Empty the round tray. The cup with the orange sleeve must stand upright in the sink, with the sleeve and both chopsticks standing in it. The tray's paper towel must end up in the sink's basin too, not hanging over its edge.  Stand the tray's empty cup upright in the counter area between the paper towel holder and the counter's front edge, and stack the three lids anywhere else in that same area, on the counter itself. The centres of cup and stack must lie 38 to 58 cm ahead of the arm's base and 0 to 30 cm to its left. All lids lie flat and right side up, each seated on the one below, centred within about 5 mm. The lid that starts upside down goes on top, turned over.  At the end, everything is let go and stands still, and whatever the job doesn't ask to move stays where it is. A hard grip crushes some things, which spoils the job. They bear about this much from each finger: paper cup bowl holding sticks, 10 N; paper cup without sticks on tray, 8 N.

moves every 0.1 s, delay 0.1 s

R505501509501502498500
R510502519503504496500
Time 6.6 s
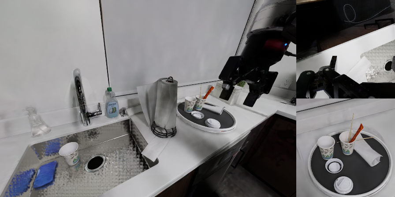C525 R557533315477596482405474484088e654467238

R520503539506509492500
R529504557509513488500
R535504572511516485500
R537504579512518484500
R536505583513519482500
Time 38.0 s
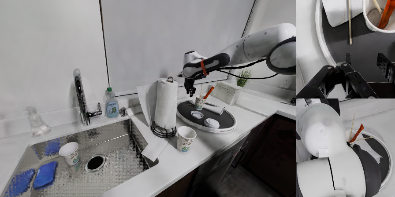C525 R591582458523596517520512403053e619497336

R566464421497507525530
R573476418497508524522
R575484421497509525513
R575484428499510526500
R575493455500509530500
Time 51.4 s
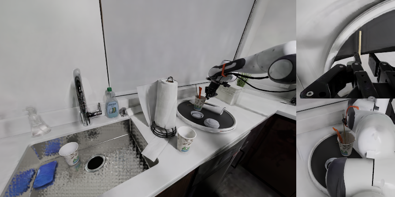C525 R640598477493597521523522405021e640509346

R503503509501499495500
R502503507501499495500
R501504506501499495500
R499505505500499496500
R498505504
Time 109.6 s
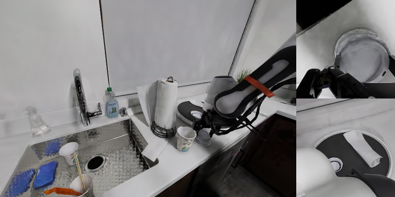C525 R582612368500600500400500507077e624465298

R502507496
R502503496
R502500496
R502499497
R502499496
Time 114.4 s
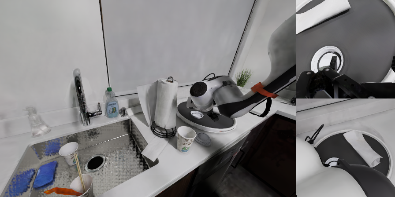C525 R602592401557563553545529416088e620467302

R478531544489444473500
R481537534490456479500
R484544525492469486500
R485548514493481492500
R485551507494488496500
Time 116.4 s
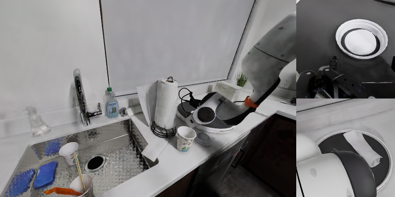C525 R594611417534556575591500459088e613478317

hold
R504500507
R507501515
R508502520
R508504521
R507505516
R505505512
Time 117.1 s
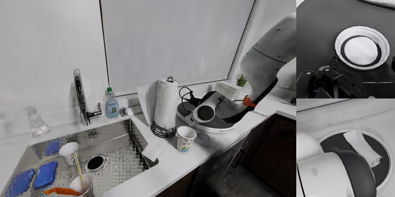C525 R596611421534555576591501458088e613479318

R504504509
R503503507
R503502507
R504502507
R504502506
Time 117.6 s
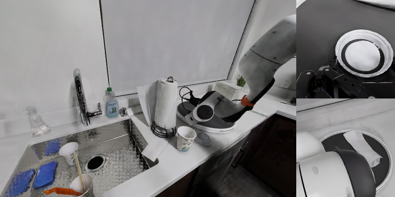C525 R597611424534555576591501458088e613480320

R504502504
R503502503
R502502502
R502502502
R502502502
R502502501
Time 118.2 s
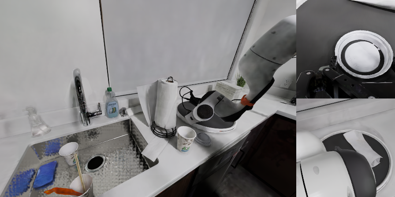C525 R598611425534555576591501458088e613481320

R501502501
hold
R499502499
R499501499
R499501499
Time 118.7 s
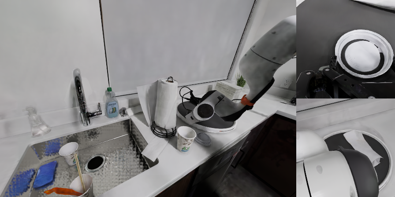C525 R598612425534556575591500459088e614481321

hold
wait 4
R500500500500500500482
R500500500500500500482
R500500500500500500484
R501500499500500500484
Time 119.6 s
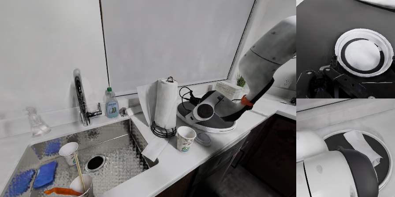C525 R598612425534556575591500459086e614480320

R501500499500500500484
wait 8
R500490498
R499480496
R498467494503505506490
R498455492505509512490
R498448490511520526490
R498447488517529538490
R500459488521535547490
R502472488522538551490
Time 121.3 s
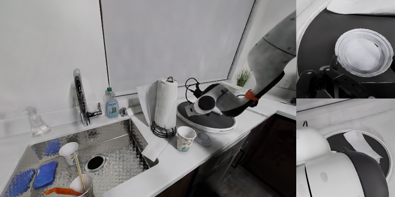C525 R596599425534556576579527445086e617475315

R503484489523540553490
R504490491523541554490
R502493493523541554490
R502492494523541554490
R502492495523541554490
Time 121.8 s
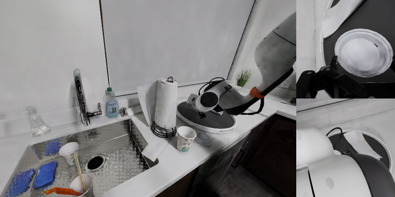C525 R596596424533556576513577437086e619473312

R502492495524541553490
R502493495524541553490
R502493494524541553490
R502493495524541553490
R502494495524541553490
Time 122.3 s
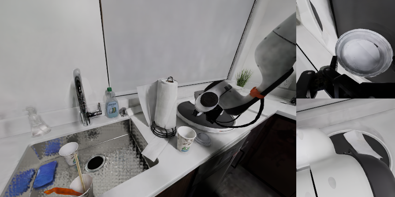C525 R596596423533557576436572474086e620473312

R503494495524541552490
R503494495524540551490
R503494496521535544490
R503494496518530537490
R503499497512520524490
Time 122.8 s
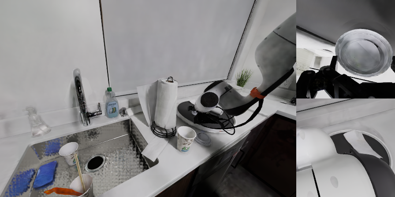C525 R596597422532558575405518527086e620473312

R503505498508512513490
R501508493505507506490
R498510489503504502490
R496511486502503500490
R494515483
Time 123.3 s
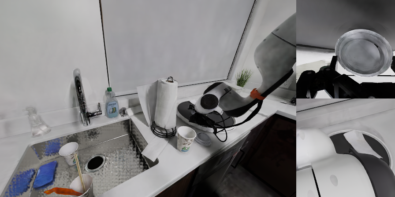C525 R596599421533557575408500540086e620473313

R495514484
R497513487
R498512490500501500514
R500511492
R500510493
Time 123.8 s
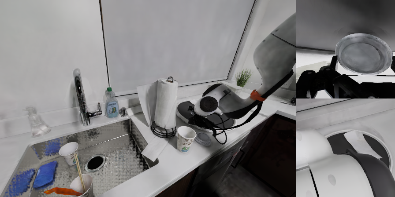C525 R594600419533557576408500540087e619473313

R500508494
R498500499
R498494502
R499492503
R500492503
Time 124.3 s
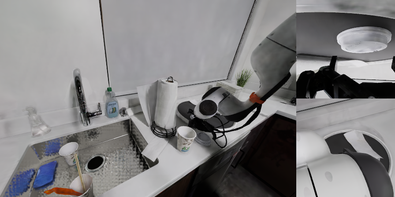C525 R594604416534557575409501541088e618474314

R501493503
R501494502
R499486497
R497479492
R497480490491500503500
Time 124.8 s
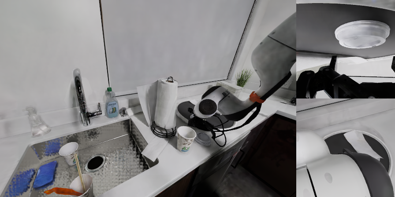C525 R594601417534556576409500541088e619473313

R499485487482499506500
R500491488471498511500
R504495492465496514500
R505497496466496514500
R502497501473495512500
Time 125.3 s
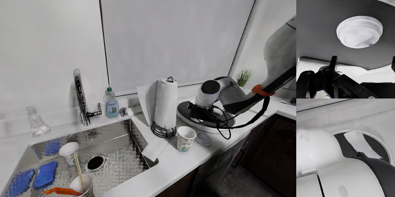C525 R593597414528576558409502542088e624469308

R498500502474495512500
R494502500480495510500
R493503500475495512500
R495505502470495514500
R498508504467495515500
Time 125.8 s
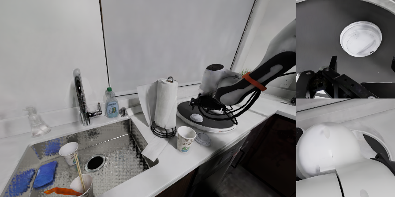C525 R594596413516594531408502539088e629469309

R497510509467495516500
R497527516477496513500
R497543521486497509500
R495548518493498506500
R494547513495498505500
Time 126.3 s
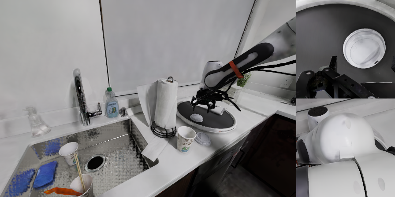C525 R596601414504600503407503536088e632474317

R494531511498498504500
R496516512500499504500
R498506511501499503500
R499502510
R499502509
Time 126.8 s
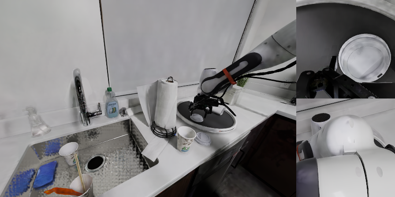C525 R594610415502600499407502535088e632479324

R500503508
R500504507
R500504505
R500503503
R499502501
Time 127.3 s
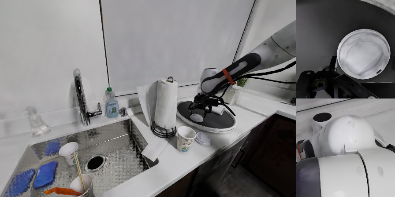C525 R595610417501600500406501534088e632480325

hold
R498499499
R498498499
R499498499
R499499498
R499499498
R499499498
R500499498
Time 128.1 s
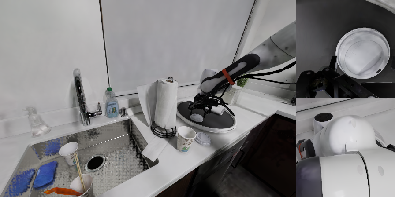C525 R594611417500600500406500535088e633480326

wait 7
R500507498
R500514498
R500514498
R500512500
R500509503
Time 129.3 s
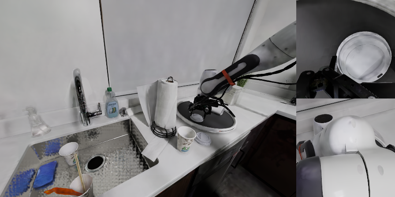C525 R594612416500600499406500534088e632481326

R500506504
R500505504501500500477
R500505504501500499477
R500504503501500499481
R501506501500500499488
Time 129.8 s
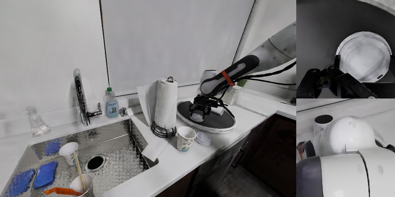C525 R594613417499600500406499534077e632481326

R501506501500500499488
R501506501500500499488
R501506501
R501506501
R501506501
R501506501
R501497501
R501487501
R499475497
R497463492
R495460486
R493461479
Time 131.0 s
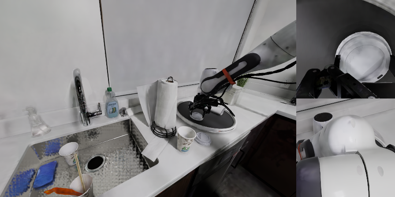C525 R594609418499600501406499535077e632479325

R495472479
R498482481
R501490485
R502494488
R502495490
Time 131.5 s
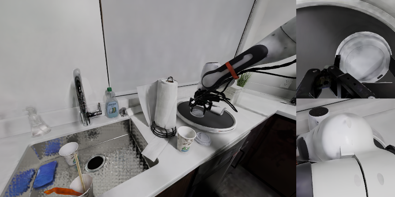C525 R592601415500600502406499534077e632475319

R502494491
R501494493
R501494495
R500496497
hold
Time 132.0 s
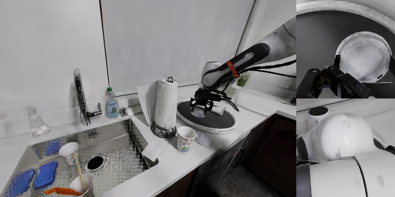C525 R592600413500600500406500535077e632474318

hold
R500502501
R500502501
R500502502
R500502502
R500501502
R500501502
R500501502
R500501502
R500501502
R500501502
R499501502
R499501502
R499501501
R499501502
R497501492500497500490
R495501483500495500490
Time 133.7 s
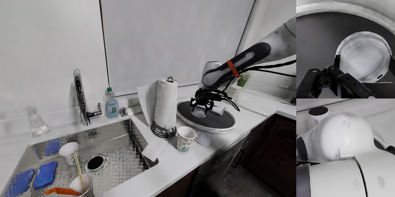C525 R592600412500600499406501534077e632474317

R491500462500489500490
R489499443501485500490
R488497426501482500490
R490494416502480500490
R493494413503486499490
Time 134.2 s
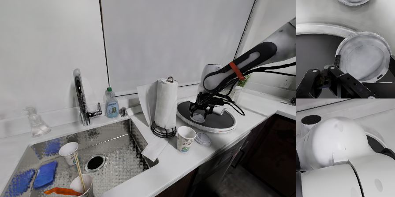C525 R586603398499600497402499519077e631471312

R496496414503492499490
R499501428504497498490
R501506442504499498490
R504511463504500498490
R505516480503501499490
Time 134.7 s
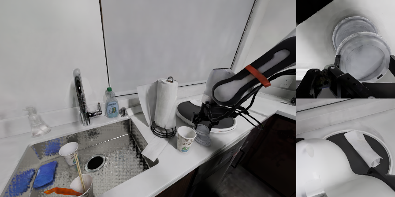C525 R582605372499600497400499508077e629464298

R504515491503502499490
R503515496503502499490
R503515499502502499490
R503516499502502499490
R502512500502502499490
